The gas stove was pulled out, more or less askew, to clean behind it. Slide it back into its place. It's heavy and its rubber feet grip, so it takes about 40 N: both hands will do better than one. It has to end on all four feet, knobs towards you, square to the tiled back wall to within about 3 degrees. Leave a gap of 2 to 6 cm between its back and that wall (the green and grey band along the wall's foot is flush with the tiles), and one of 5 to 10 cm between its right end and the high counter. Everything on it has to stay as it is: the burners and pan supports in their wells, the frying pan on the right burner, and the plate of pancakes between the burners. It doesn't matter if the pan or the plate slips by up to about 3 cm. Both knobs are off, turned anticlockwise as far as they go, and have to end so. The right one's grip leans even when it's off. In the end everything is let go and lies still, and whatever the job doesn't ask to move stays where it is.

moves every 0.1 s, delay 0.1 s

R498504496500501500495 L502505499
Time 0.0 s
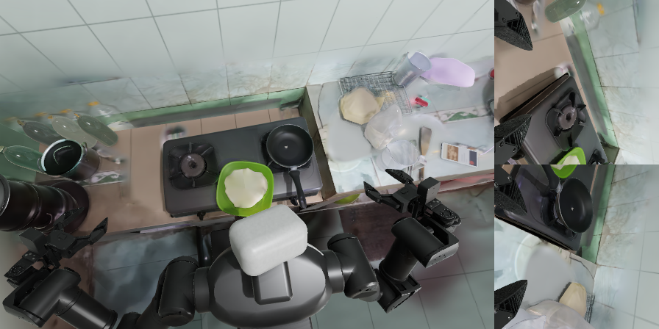C573 R611712304464559573588496547093e608725205 L363713272529557577593501464093e403712176

R495507492 L505510498501498500500
R494509490501501500500 L506514497
R495509490502502500500e482503478 L507513497501498500500e513501486
R498506494e491497480 L504508499e508496487
R499506492500501500494 L504509496499498500490
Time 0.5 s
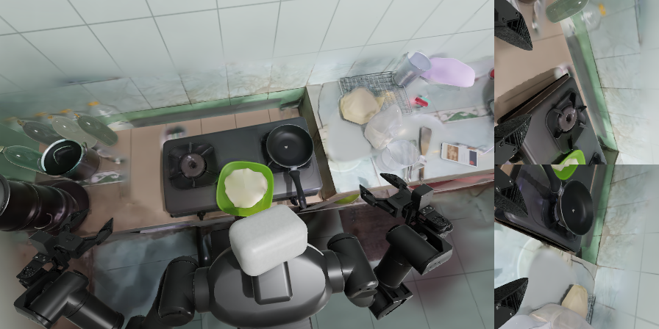C573 R608716300465557575589495545088e601728200 L365718271527555579594501467093e408715173

R496508491500501500494 L505511496500498500490
R494510490501502501495 L507513496501498499491
R494510491 L507514497
R495511491e480497478 L507513497501498500500
R495510491501502500500e480494476 L507513497
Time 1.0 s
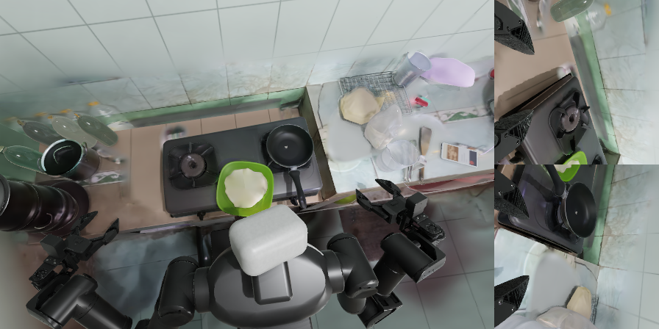C573 R606720296466555576590495544082e592729193 L368723269524554580595501470082e414717169

R497509491 L507510497501498500500e513503493
R495510492500501500492 L507510498501498500493
R494510492501501500492 L508512496500498500493
R494512491501502501494 L508514496500498499494
R494512492e495455448 L508513496501498500500
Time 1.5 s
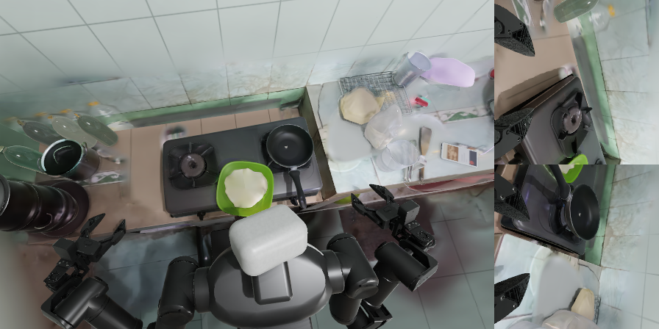C573 R603725293468553579591495541075e583722181 L371729268521553582597502474076e422720167

R496514488499502500500 L507513496501498500500
R498517485498502500500 L508513496501498499500
R496518485497502501500 L508513497501498500500
R497516488497501501500 L506510498
R495513491499501501493e503463485 L506510497500498499493
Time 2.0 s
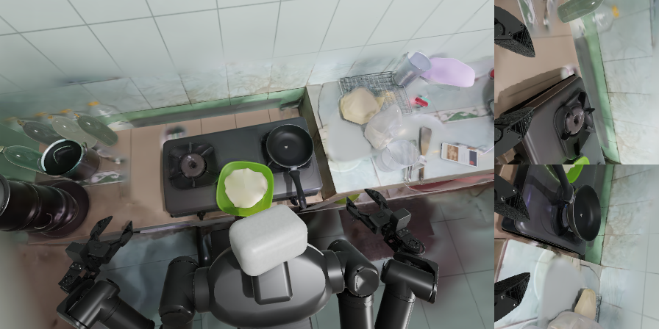C573 R600730289470552580592494539075e583697161 L375735266518551584597502477076e430722165

R495513493500501501493e503461487 L507511496500498500493e514497491
R494517490499501502494 L508512496501498500494e515496489
R494516491 L509513496
R494514491500502501500e501474494 L509514496500498499500
R494513492e502473495 L508513496500497500500
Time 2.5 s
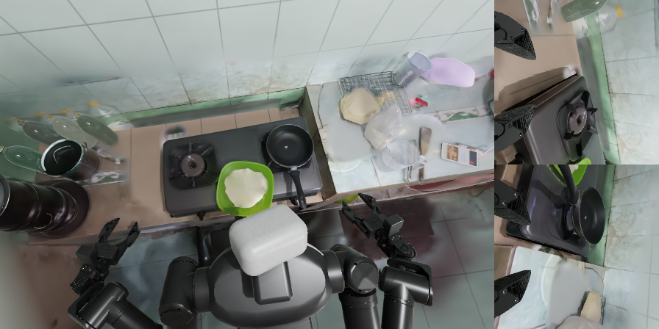C573 R598735286471549582593494536068e583684156 L378740265515550585598502481069e437721162

R493516490499501501500 L509512496501498500500
R495511493 L507509497e509490488
R496510495500502501492e505484499 L506510497500498499493e506487486
R496512495501502501492e508482500 L507513495499498499493
R493516492500501501494 L510513496501498499494
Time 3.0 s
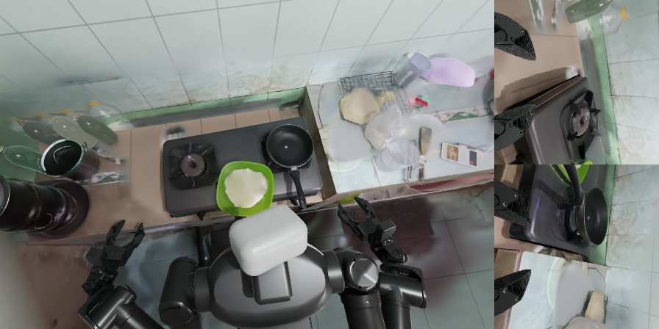C573 R595741283473548583594495534063e584676155 L381745263512549586599502485064e443719158

R494516493 L509513496e512489489
R494513494501502501500e507490501 L508513496501498500500e508484485
R495512495e511487502 L508515494499498500500
R493516492499501501500 L510514495500498499500
R495511495 L507509497e502485488
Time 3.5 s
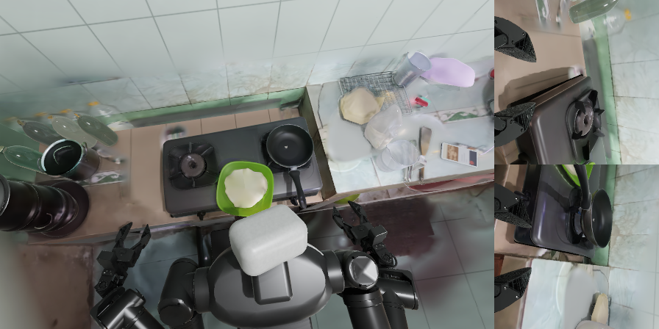C573 R592748280474548584595495532061e586673155 L385751262509547588599504488062e448715154

R496509497501501501500e512493503 L507511496500498499500e500483487
R496511497e518492505 L508513495
R493516493500501501500 L510514496500499499500
R493515495 L508513496501498499500e500482489
R494513497501502501500e514499505 L510514495501498499500e499481488
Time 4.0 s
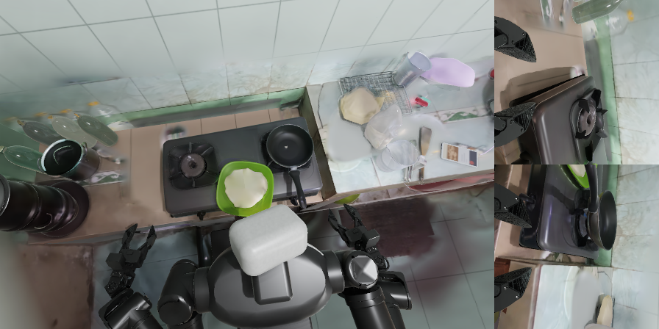C573 R590754278475546585595495530061e590672156 L388756261506545589600503492062e450709150

R495512498e520496507 L510516494499498499500
R492516494500501501500 L510514496500498499500
R495511496 L507509497e496487493
R496510498e516500507 L507511496500498499500e494485492
R496511499501501501500e522500510 L508513496
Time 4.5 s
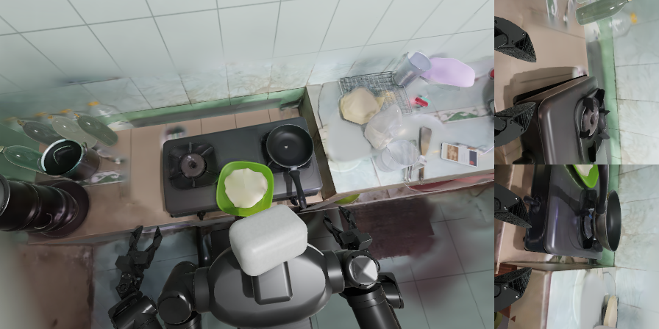C573 R588759278478544587596495527061e594674158 L391761259502545589600503496062e450703146

R492516496500500501500 L510514496500499499500
R493515497501501501500 L508513496501498500500
R494513499e509510506 L508513497501497499500e493488494
R495514499501502501500e512509507 L509513498501497499500e487485493
R493514499 L512516495
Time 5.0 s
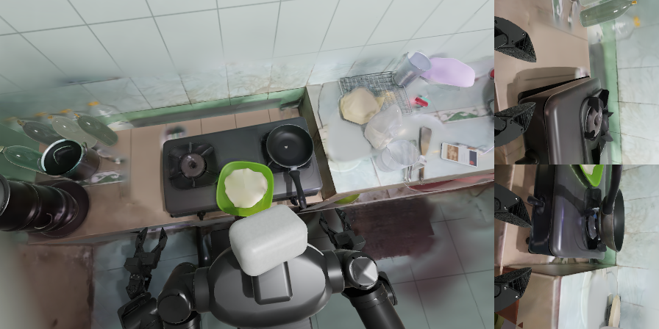C573 R585766276479543588597496525061e599677161 L395767258499543590600503500062e450700145

R495510499501501501500 L509512496500499499500
R496509501 L506510498e491492497
R496512501501502500500e505512505 L507511499501498500500e486491497
R496513502e506513506 L510515497500499499500
R493514501501501501500 L510515496500498499500
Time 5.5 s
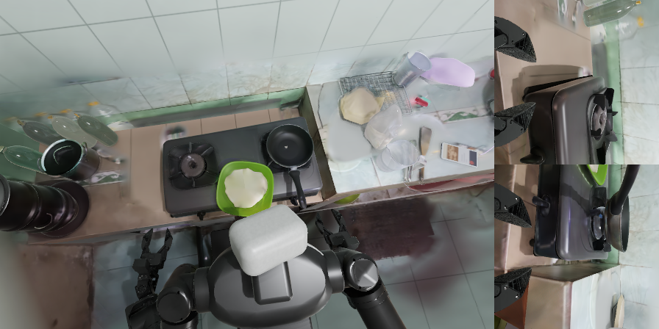C573 R583772276481542589597496523061e600683162 L399773257497542591600502502062e446697144

R494514502 L508512498e492497499
R495514501502502501500 L509512499501498499500e486495499
R496513502e502515506 L511514497500499499500
R497510501e507509507 L508512497
R495509503501500500500 L506510499501498500500e487498501
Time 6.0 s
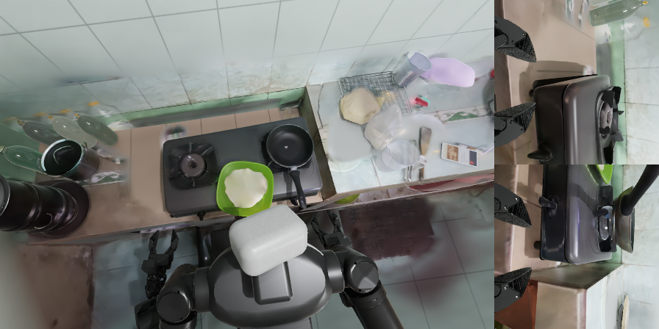C573 R580779277482540590598497520061e599690164 L403779256494542591600502505062e444697144

R495512504501501500500 L506511500502497500500e482498501
R495513505502502501500 L511516498
R496513505 L510515498500499499500
R496514505501502501500e502515508 L507512501501498500500
R496513505e503514509 L507513501501497499500e486503504
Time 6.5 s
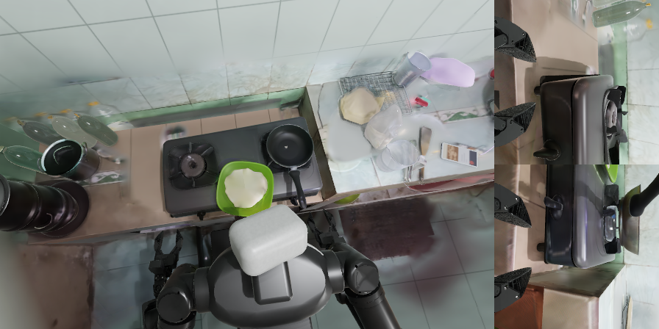C573 R579785278485538591598497517061e598697166 L406785256491540591600502509062e440698145

R494513504501501500500 L507513500e480502504
R497509504 L510511499500500499500
R497508505501501501500 L507511500
R498509507502501501500e502513509 L506511503501498500500e491507506
R497511507e503514510 L505511503e487507506
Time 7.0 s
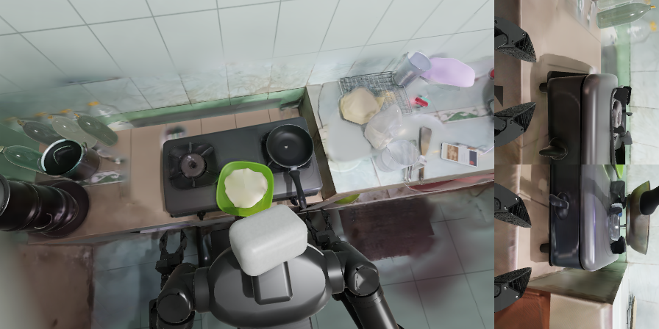C573 R577791280486536592599498516061e597703169 L408790256486538591599502514062e437701147

R496510507501501500500 L508511503500499500500
R497508506 L505510502
R497507505 L505509502501499499500e494507506
R498507505501501501500 L503508502e491506506
R498506505e504508508 L504507502501499500500
